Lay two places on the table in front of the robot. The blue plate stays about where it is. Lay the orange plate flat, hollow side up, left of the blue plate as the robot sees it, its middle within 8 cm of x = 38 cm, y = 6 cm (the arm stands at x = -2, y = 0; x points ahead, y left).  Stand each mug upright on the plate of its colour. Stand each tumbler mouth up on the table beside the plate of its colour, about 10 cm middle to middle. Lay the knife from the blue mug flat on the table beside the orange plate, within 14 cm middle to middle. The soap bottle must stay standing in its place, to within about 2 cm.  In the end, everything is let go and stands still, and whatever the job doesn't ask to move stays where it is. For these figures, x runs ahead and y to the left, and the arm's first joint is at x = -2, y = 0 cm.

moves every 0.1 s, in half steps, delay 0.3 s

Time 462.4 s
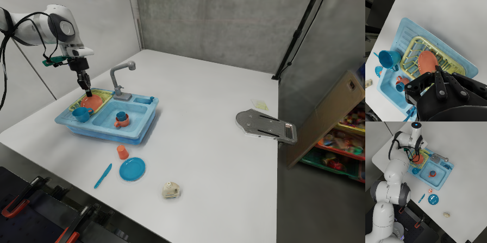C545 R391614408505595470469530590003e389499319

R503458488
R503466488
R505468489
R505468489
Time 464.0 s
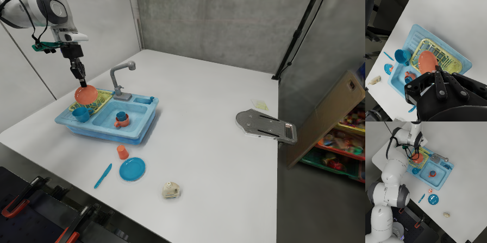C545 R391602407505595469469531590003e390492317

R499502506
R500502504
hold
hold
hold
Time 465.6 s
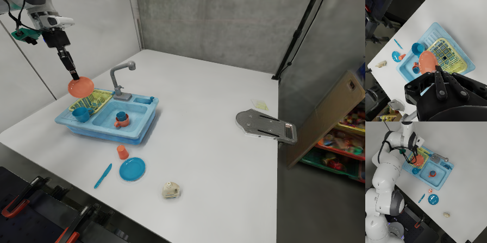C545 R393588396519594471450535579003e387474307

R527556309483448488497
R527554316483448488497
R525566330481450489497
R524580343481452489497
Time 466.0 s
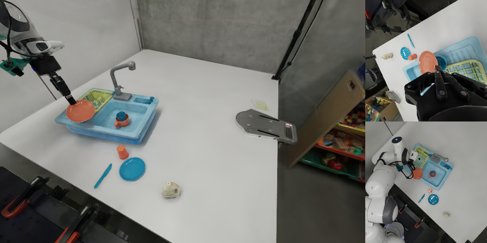C545 R397600369535589470435546560003e384464297

R518608386479458489497
R514634428480462487497
R511636474483470488497
R510634502488478488497
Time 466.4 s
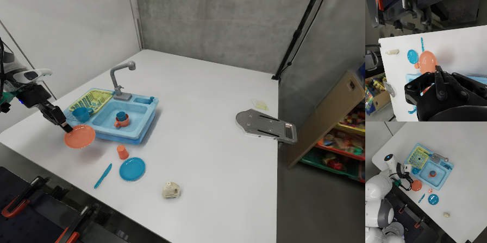C545 R400612344548583472425556535003e381461294

R510606522493486491497
R510580533497492492497
R507554534501498494497
R504536530
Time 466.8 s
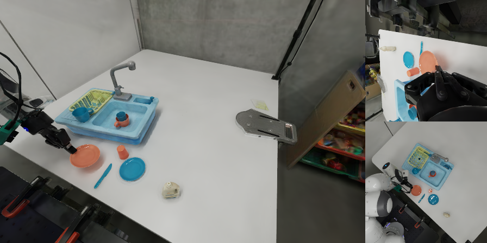C545 R401630335556578473422561516003e375471301

R504522526
R503514519
R504510517
R503508512
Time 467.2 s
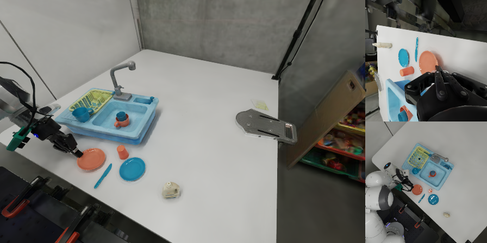C545 R401637337558577473423563513003e373479306

R503508512
R503508512
R502506510
R502506505
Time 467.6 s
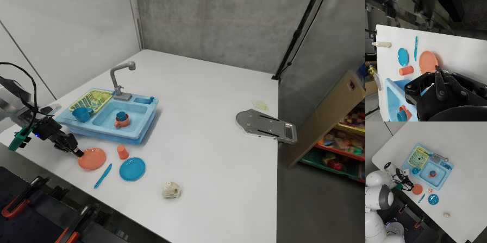C545 R401638338558577473423563513003e373480307

R501502503
hold
hold
hold
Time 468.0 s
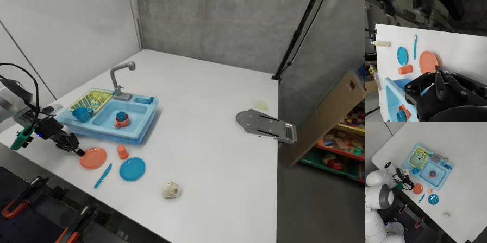C545 R402639339558577473424563514003e372481307

hold
R501498498500500500514
R501498498500500500514
R501498498500500500512
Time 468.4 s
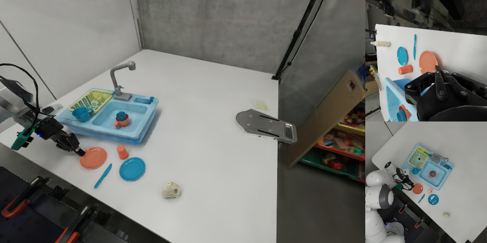C545 R402639339559577473424563515003e372481307

hold
hold
hold
hold
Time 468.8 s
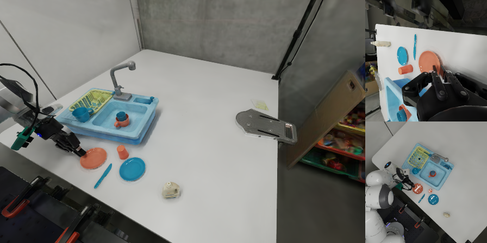C545 R402639339559577474424563515017e372481307

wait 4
R511472505503500503500
R523446512505500509500
R565434511518498529516
R600430506529498549516
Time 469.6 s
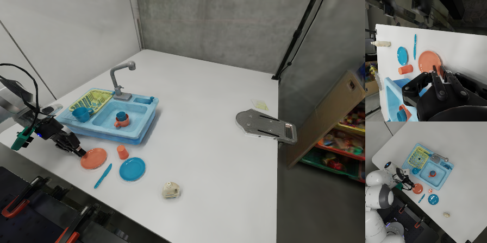C545 R402639339559576474424563514017e373480307

R626438491536496568526
R634442477539498576516
R614450473535498570521
R589456480534496563515
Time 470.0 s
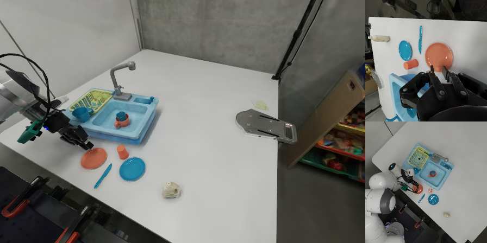C545 R412633344551584482418554519031e380473304

R562464492530494548511
R545472502525494539505
R532480507520494528506
R526486511518494523500
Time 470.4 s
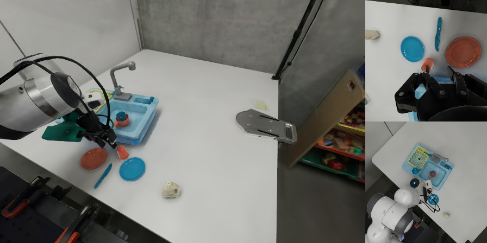C545 R434628340521598497406520527055e406464299

R515492511514494517500
R508498512512494512500
R498500514509496508500
R492500514508496506500
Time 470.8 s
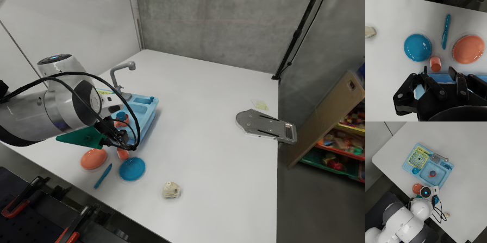C545 R441626339507600505404505527062e424463293

R489500515507496505500
R492500514507496505500
R494500513507496503500
R497500512507496503500
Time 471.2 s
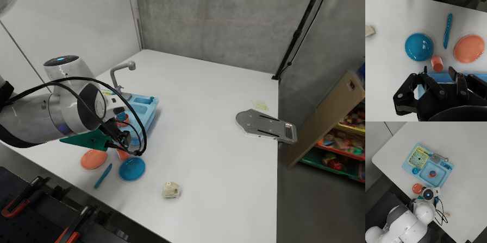C545 R442626339504600507404502527062e428464291

R498500510506498502500
R502500505
hold
hold
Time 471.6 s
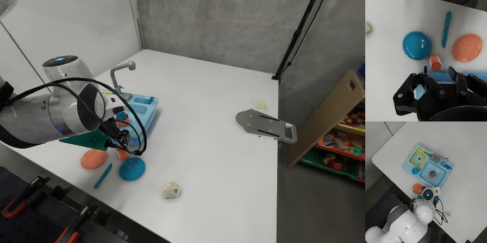C545 R441626340503600509403501526062e429464291

hold
hold
hold
R497524501
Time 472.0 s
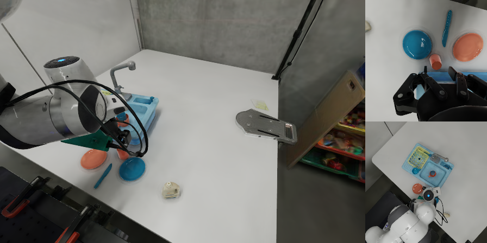C545 R442626341503599510403500525062e429464291

R499548502
R499558502
R505560504
R506548507
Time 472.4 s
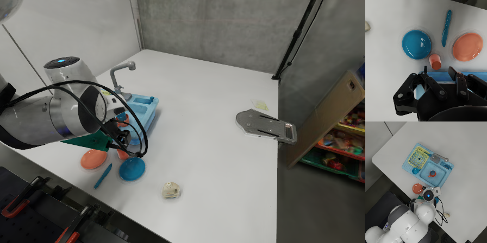C545 R441627341502599510403499525062e429465292

R509534508
R511520509
R511510509
R510504507
